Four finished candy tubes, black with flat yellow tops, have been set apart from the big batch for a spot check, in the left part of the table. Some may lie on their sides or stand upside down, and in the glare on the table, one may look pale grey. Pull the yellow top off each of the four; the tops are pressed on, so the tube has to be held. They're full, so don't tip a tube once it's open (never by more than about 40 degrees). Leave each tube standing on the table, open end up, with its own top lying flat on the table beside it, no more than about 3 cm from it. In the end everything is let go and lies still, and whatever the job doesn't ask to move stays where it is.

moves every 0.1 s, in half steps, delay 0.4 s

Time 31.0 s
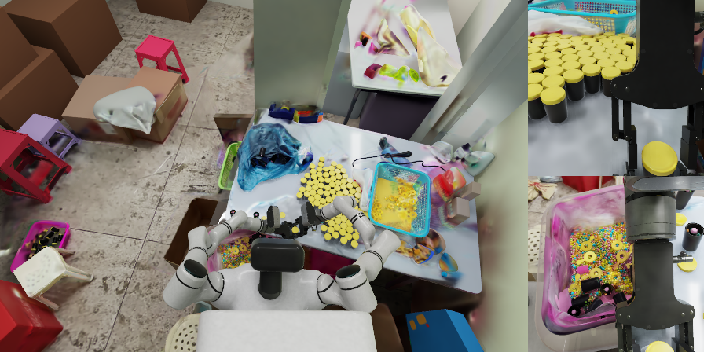C560 R544820365450587497494500600045e606738320 L546828365582557506507500400046e450754325

R498500500500498500460 L500502498500500502460
R498500500500498500460 L500502500500500502460
R498500499500498500468 L499502502500500500468
R499498502500500500473 L498502499500502500472
R500498502500500500473 L500502498500500500472
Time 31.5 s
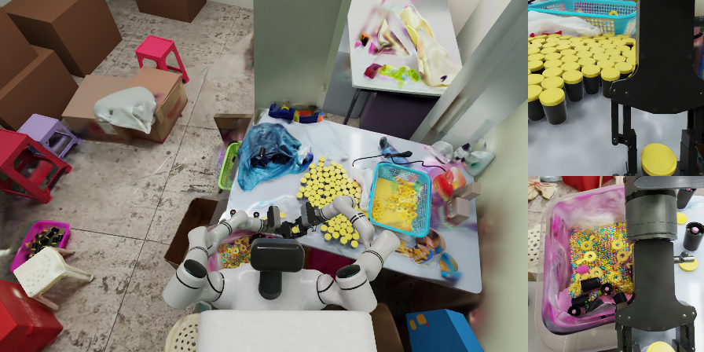C560 R544820365450587497494500600039e606739320 L546828365582557506507500400039e450754325

R500500502500500500473 L500502500500500500472
R500494502 L500500498
R500490500
R500478502 L498498500
R499468502 L496498501
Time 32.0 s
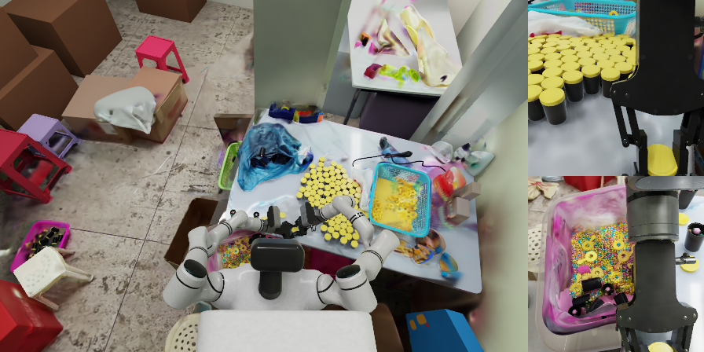C560 R544820365450587496493500600028e606738320 L546828365582557506507500400029e450754325

R495462505 L494498501
R491458504 L488504503
R487452505 L485510506501500506490
R487448505 L484514504501500506490e490490511
R508466498 L503492503
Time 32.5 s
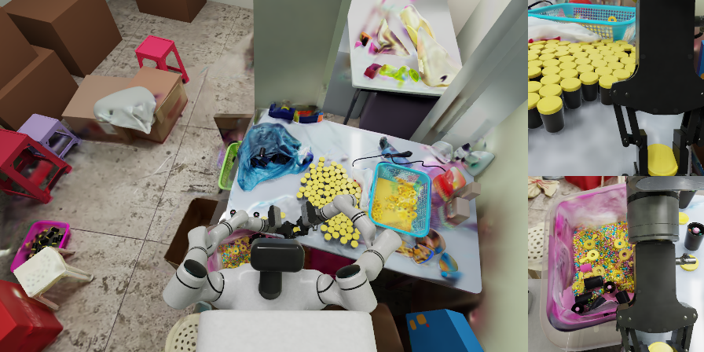C560 R545818364452588496493501600028e607737320 L548825364583555505507499400029e450753325

R510468500500498500490 L503492505
R524500496500492500490 L503492505500496500490
R536530495500490500490 L503492503
R543558490498492499490 L500496502501496498490
R540570486496490499490 L499498502500494498490
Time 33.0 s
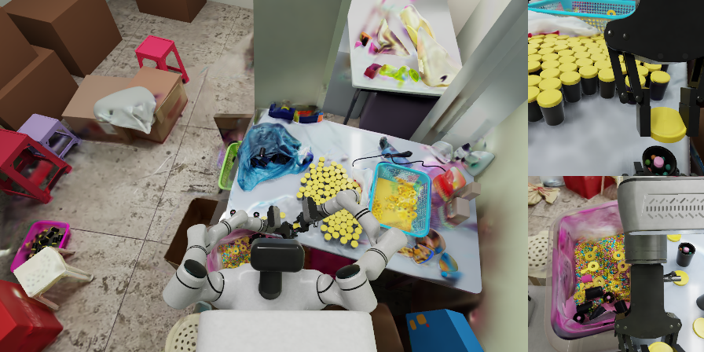C560 R544807365450586497493500600028e609733321 L546827364582558505506500400029e448752326

R526574490496496501490 L502500500
R509572494498500500490 L502502500
R501558494 L504504499
R498546492 L506504499
R499528496 L506502499
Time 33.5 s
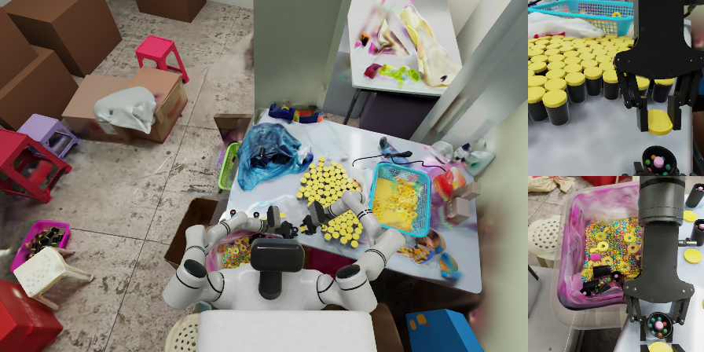C560 R553818364451587493484499599028e608735321 L546827365582557508509500400029e447753326

R499516496 L505502497
R498506499 L503502497e498494507
L503500497e496494507
hold
hold
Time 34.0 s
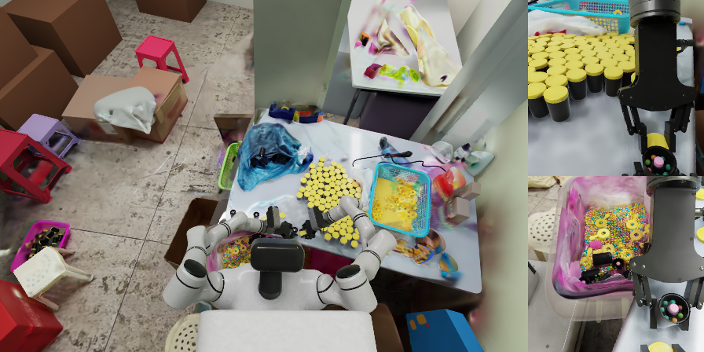C560 R554829363451587492484500599028e604740321 L546828365582557508510500400029e448753325

hold
hold
hold
hold
R500500500500500500519 L500500500500498500518
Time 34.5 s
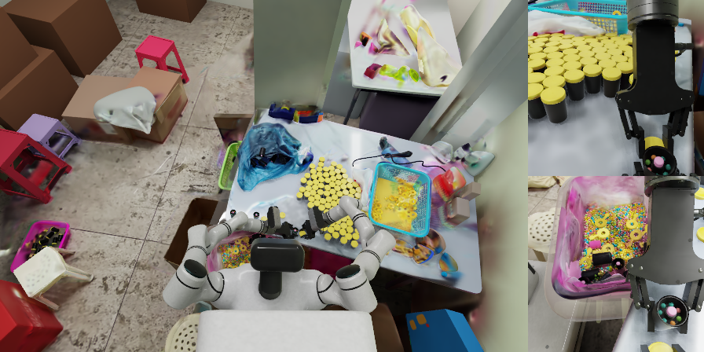C560 R554830363451587492484500599028e603740321 L546828365582557508510500400029e448752326

R500500500500500500519 L500500500500498500518
R500500500500500500515 L500500500500500500515
hold
L504498499
L504498499
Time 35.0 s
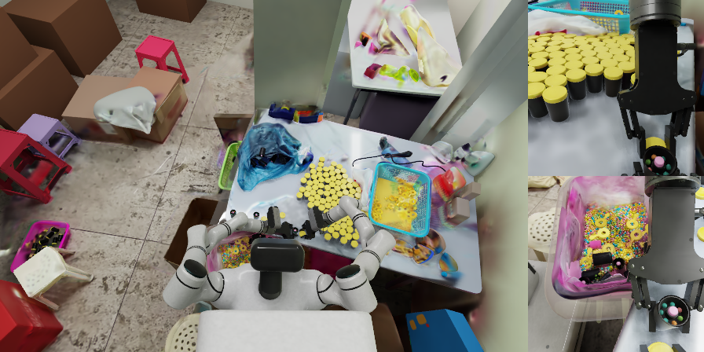C560 R554830363451587492484500599036e603740321 L546828365582557509511500401036e448752326

hold
R504490501 L494492499
R508480500 L487484497
R521458503 L461468499
R530440505 L440454500
R546426510 L416440502
R556420509 L403430501
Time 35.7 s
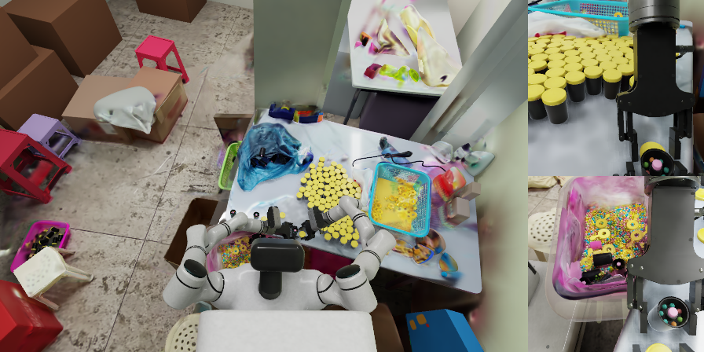C560 R554829363451587492483500599045e604740321 L546827364582556508510499401045e445751326

R560420510 L398428502
R556420511 L398430502
R544440510 L422448500
R531458509 L445464503
R515478503 L473484500
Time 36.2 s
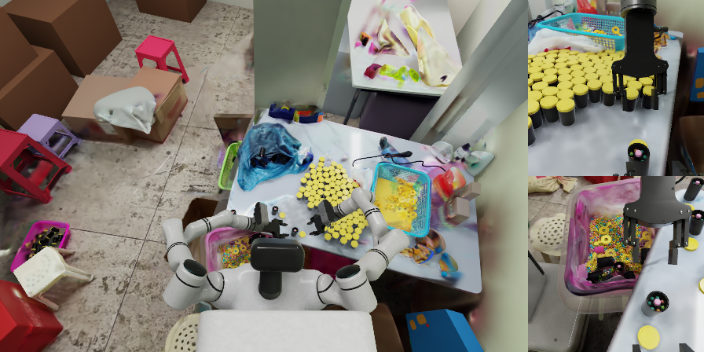C560 R563812364451587492484500599045e611732320 L531810362583556508510499400045e425742328

R505490503 L488496503
hold
hold
hold
hold
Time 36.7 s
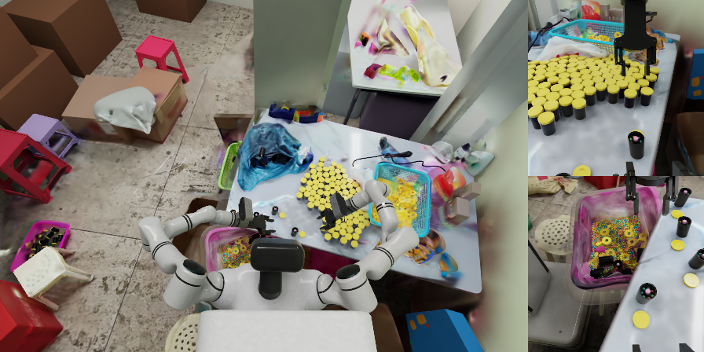C560 R571801366451587492484500599045e615725320 L517800362582557509510500401045e411732325

hold
hold
hold
hold
hold
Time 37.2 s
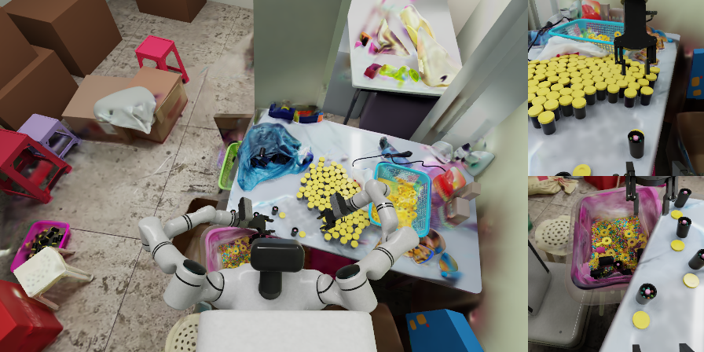C560 R571801366451587492484500599045e615725320 L517800362582557509510500401045e411732325

hold
hold
hold
hold
hold
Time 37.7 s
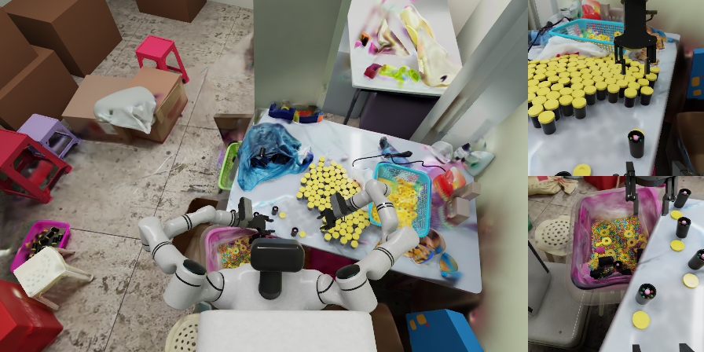C560 R571801366451587492484500599045e615725320 L516800362582557509511500401045e411732325

done
